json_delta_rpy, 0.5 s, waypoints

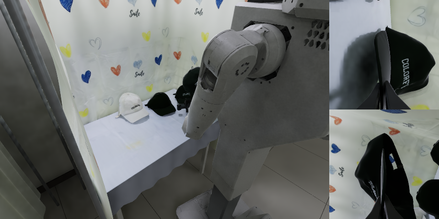R 447 -184 285, 97 4 24, 24 -16 -96, 4. L 664 -123 52, 94 -22 -25, 24 -5 97, 7. Base. Camera -351 599 826, 73 -38 -56, -46 -89 0

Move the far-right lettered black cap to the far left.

{"right": {"position": {"x": 0.0, "y": 0.0, "z": -0.3}, "rotation": {"roll": 0.5, "pitch": 0.0, "yaw": -0.1}, "grip": 0.00}, "left": {"position": {"x": -13.6, "y": -4.1, "z": 42.9}, "rotation": {"roll": -0.3, "pitch": -8.3, "yaw": -0.7}, "grip": 0.00}, "base": {"forward": 0.1, "left": 0.0, "turn_left": 0.0}}
